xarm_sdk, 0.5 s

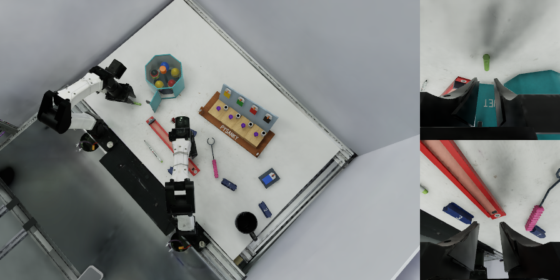R 213 -77 76, 1 0 -100, 83 -55 1, 33. L 211 303 55, 7 -12 -99, 84 55 -1, 27. Camera 116 -321 1487, 15 16 -98, 72 -70 0
right.set_servo_cartesian([213.4, -76.7, 75.8, 179.7, -0.1, 56.6])
right.set_gripper_position(312)
left.set_servo_cartesian([211.5, 303.0, 55.1, -179.6, 7.8, 123.3])
left.set_gripper_position(257)

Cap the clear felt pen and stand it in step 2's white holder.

right.set_servo_cartesian([179.0, -13.9, 81.3, 179.6, -0.3, 67.5])
right.set_gripper_position(261)
left.set_servo_cartesian([211.5, 302.9, 55.1, -179.5, 7.9, 123.3])
left.set_gripper_position(255)
